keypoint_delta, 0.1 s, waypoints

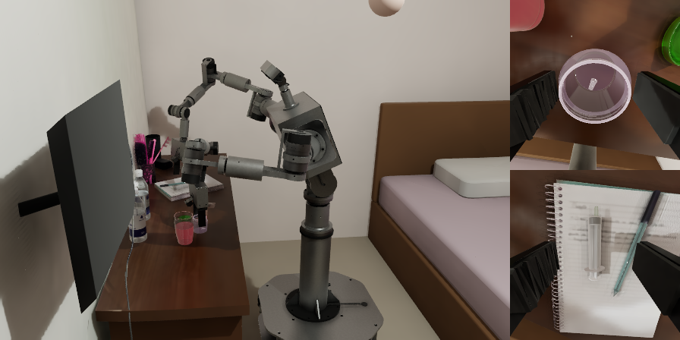R -354 753 2005, -11 99 -9, -63 0 78, 71. L -221 797 1617, 0 100 0, -34 0 94, 72. Base. Camera 848, 0 34 94, 100 0 0

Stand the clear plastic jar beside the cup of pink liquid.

R501500500501501497495500503 L499503499503501492496501510 B500500500
